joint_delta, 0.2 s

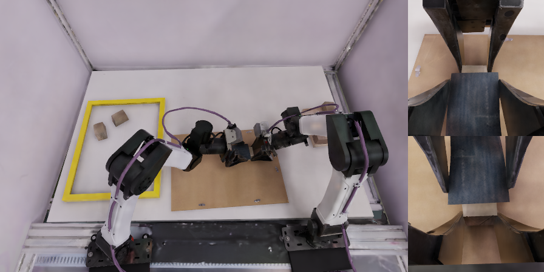R joints 2 111 56 -32 -63 -87, 305 -160 21, -2 89 -46, 100 2 0, 38. L joints -42 125 61 46 44 14, 304 -121 54, 4 -97 -22, -100 -4 -2, 65. Camera -98 30 856, 51 -1 -86, -7 -100 -3

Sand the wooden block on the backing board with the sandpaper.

R505497501496513505462 L508495487478513512459
